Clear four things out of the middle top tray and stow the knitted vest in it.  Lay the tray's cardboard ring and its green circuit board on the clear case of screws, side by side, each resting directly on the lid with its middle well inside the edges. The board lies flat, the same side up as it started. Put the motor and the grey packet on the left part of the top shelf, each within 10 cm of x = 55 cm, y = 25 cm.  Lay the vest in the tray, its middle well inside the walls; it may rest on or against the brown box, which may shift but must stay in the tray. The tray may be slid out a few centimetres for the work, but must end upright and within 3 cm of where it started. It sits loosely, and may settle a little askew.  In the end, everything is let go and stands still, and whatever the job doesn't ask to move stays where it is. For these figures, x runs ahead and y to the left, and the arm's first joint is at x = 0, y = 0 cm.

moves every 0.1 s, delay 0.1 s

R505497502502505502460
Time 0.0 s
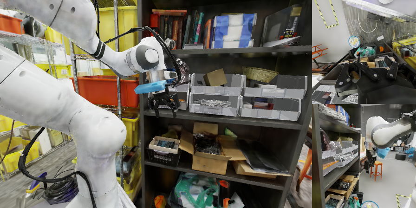C516 R510559393523597494419523554089e418471309

R510495504503510504460
R519490507506518508460
R527486510508523511460
R535483512509530514460
R539481514510534517460
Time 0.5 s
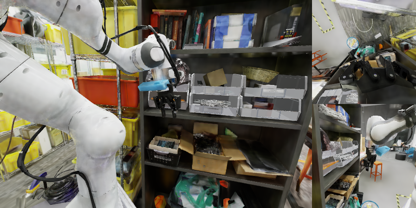C516 R515556395516599499430512571048e421468313

R542480516510537519467
R543479517510539519477
R544479518510539520486
R544478518511539520500
R544478518511539520500
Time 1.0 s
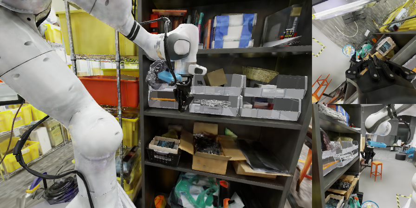C516 R530549400497599513470486595016e434461324

R544478517511539520500
R543477517511539520500
R543477518511539520500
R543477517511538520500
R543476517511538520500
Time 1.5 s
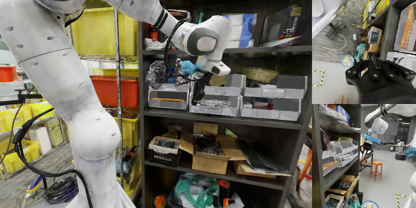C516 R546541406487593534523469592016e447458332

R543476517512538520500
R543476516512538520500
R543477516512538520500
R543477516512538519500
R544477516512538519500
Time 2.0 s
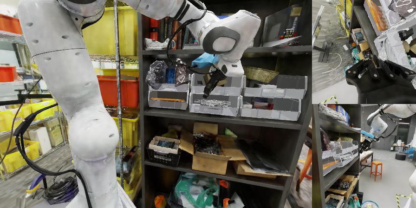C516 R561533412489582555569467564016e455458337

R546477516512539518500
R547477516513539518500
R548478516513540518500
R547478515513539518500
R547478514513539518500
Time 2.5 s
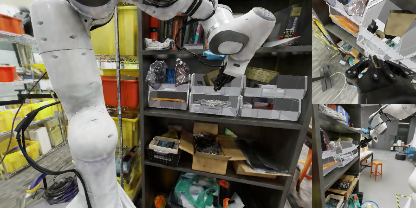C516 R576525418503571571596478517016e460459339

R543480514512536517500
R539481514511533516500
R533484513509527513500
R528487512508523511500
R519491509505516507500
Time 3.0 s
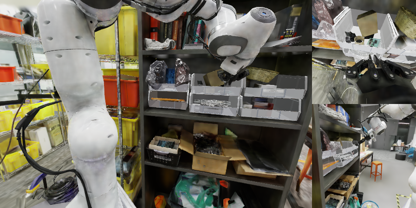C516 R589519421520563575597495478016e462459341

R512494506503510505500
R508496504502505503500
R506497503502504502500
R506497502502503501500
R505498502502503501500
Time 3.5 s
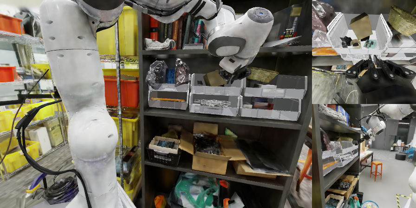C516 R591518422523563574596499471016e463459342

R504498502
R503499502
R502499502
hold
hold
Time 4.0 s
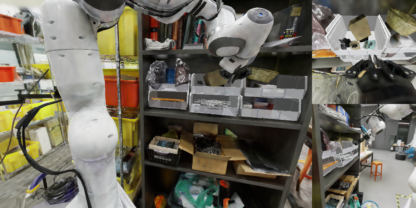C516 R592517423524562575595500469016e464459342

hold
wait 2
R510501502502500499500
R520502505505500498500
R533504508507499497500
R544507510509499496500
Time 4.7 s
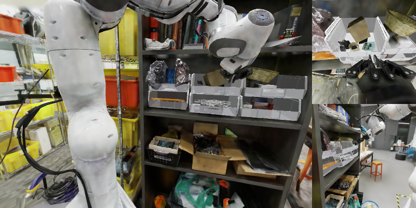C516 R596517425525558577595502468016e467460344

R538508507507498496500
R537508508506498496500
R532505509506497496500
R526501509506497496500
R519501511504496497500
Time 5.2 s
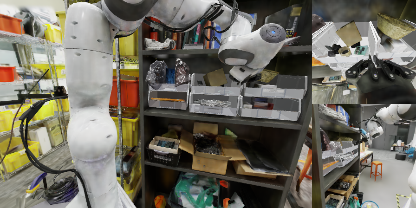C516 R609520428529550582594501466016e477463349

R513502513502496497500
R508502514501496498500
R504501511501496498500
R501501511501496498500
R500502510500496498500
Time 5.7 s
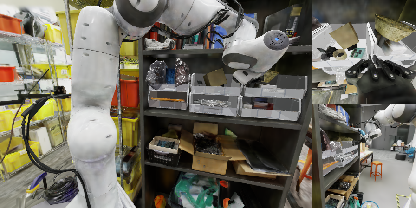C516 R614521431529548583594501466016e482466352

R500502510500496498500
R500502511500496498500
R501503511500497498500
R500502510500497498500
R500501507500497498484
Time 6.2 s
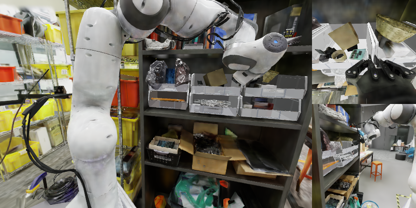C516 R614522434528548583594502467016e483467353

R499500504500498498484
R499499502500498498487
hold
hold
hold
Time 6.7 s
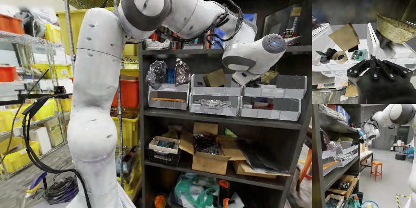C516 R614522435528548583595501468004e484467353

hold
hold
hold
hold
hold
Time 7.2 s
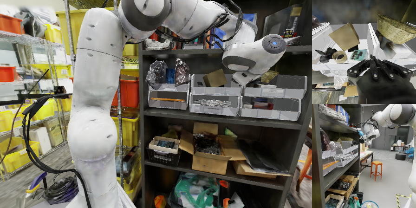C516 R614522435528547584595500469004e484467353

hold
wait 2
R498500495
R496500490
R495499484
R493499480
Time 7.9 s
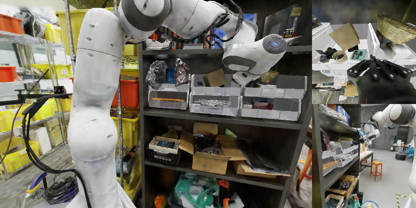C516 R614523435527547584595500469004e484467353

R491499475
R491499470
R490500463500503502495
R488499459500503503495
R488499458500503503494
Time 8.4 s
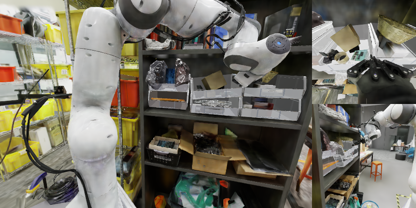C516 R612522431526547585596497472005e482466352

R488499459500504503494
R488499462500504503494
R490499469499504503494
R491499470499504503494
R491499471499503503494
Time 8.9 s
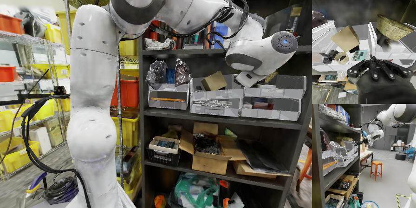C516 R611522425526547585596498472005e480465349

R491499470499503503494
R490499468499503503494
R490499468499503503494
R490499469499503502494
R491500472499503502494
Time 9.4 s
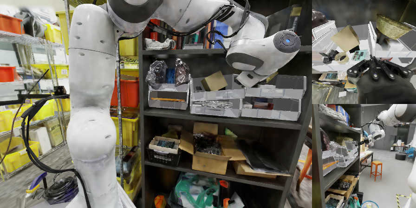C516 R610522422526547585596498472005e479464348

R492500475499503502494
R493500477499503502494
R493500478499503502494
R493500479499503503516
R493499479499503503516
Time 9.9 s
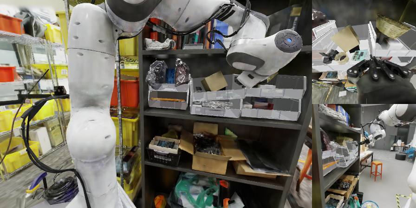C516 R609522421526547585596498472005e478463347

R493499479499503503516
R492499487499502502507
R490500499
R491502509
R494503512
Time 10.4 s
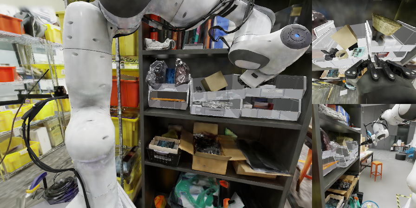C516 R608521413528547584595500468021e476462345

R498503510
R502502506
R505501501
R506501499
R506501498
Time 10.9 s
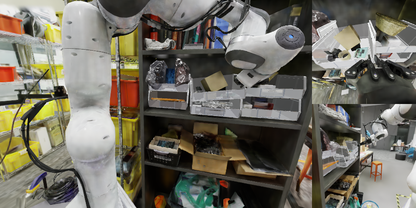C516 R606522416526548584595500470021e475462345

R506501498
R506501499
R505501500
R504501500
R503500500
R503499501
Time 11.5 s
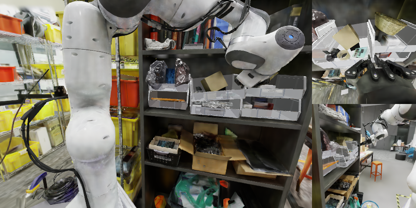C516 R607522416527548583595500469021e475462345

R502499500
hold
hold
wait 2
R496496490
R492493481
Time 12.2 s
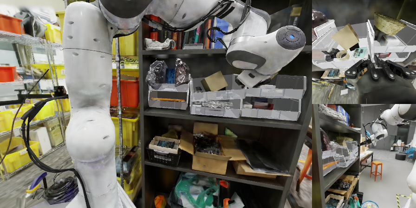C516 R608522415527548583595500469021e475462345

R480493485497502498500
R466493494493503496500
R453495509489505494500
R445498521487507494500
R448499522489506495500
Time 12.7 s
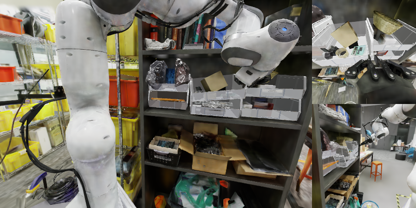C516 R604521414535554577593491464021e469461344

R458503523491508497540
R471507518492509500540
R480510515493510501540
R485510514494509502540
R487508509496506501540
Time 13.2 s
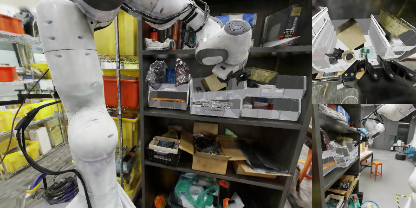C516 R595521424544560567588485456050e461459343

R490506507497505501532
R492506505497505501523
R493506505497505501514
R493507507497505501505
R493508508497505501500
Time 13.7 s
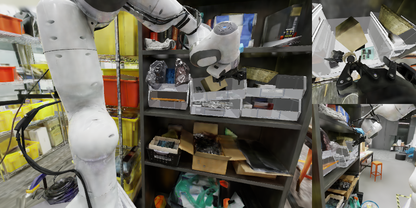C516 R594522427547562562586484451082e460459344

R494508509497504501500
R494508507497504501500
R495507504498503501500
R495506501
R495505499
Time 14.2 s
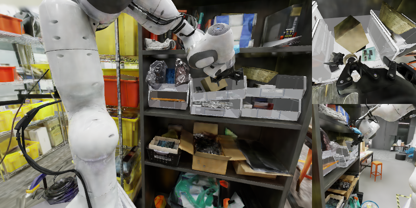C516 R594523430549564559584484448082e461459345

R495504498
R495504499
R495504499
R495502499
R496500499
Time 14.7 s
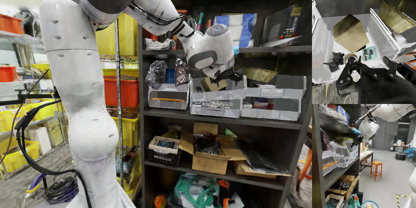C516 R593524430549565558584484448082e461459346

R497499499
R497498499
R498498499
R498498499
R499499499
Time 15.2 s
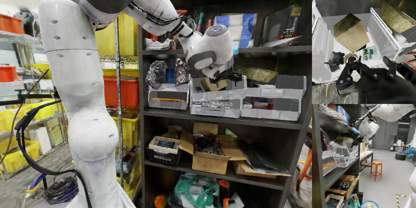C516 R593524430549565558584484448082e460459345

hold
hold
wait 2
R505509506498501501500
R510517511495502502500
R514525516493504503500
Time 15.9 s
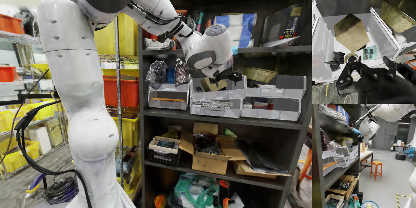C516 R592525430549566557584483448082e461459346

R518528519493505503500
R521524518495505502500
R522520516496504502500
R522516513496503503500
R519510510497502502500
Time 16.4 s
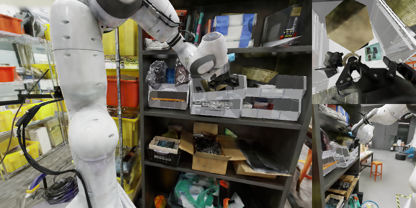C516 R595533434549572549581481445082e466461349

R516513510496501503500
R514515509496501504500
R512517509496501505500
R511518509495500506500
R512519508495500506500
